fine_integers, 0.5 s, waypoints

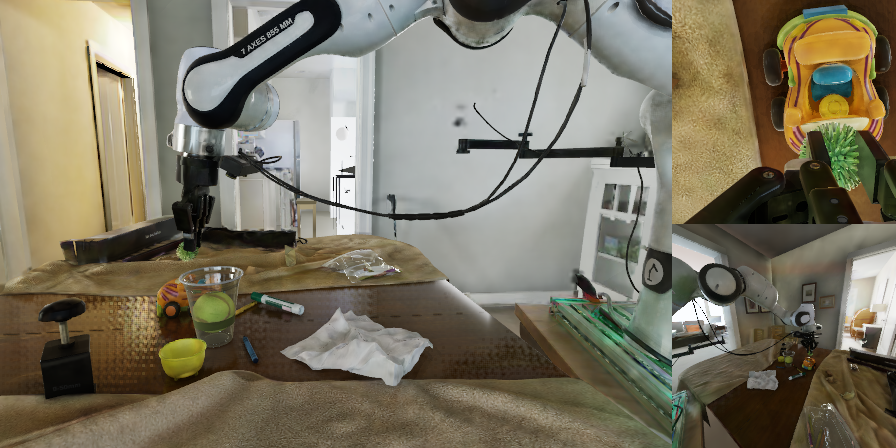R 786 -92 130, 15 -2 -99, -11 99 -3, 22. Camera 405 545 282, 16 -97 -17, -99 -16 0
78572,-9248,12981,-1646,29839,-362,2155

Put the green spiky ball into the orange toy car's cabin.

77145,-8771,10461,-1681,29847,-372,1323
